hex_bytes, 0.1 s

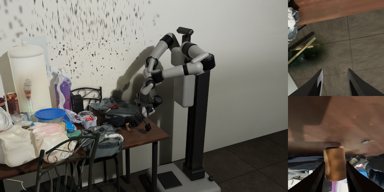R -90 824 1680, -63 74 25, -36 1 -93, 30. L 2 651 1470, 0 100 0, 96 0 26, 36. Camera 867, 0 34 94, 100 0 0

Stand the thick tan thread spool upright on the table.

80F7F680B7FC8257EBB80800800800800800800961
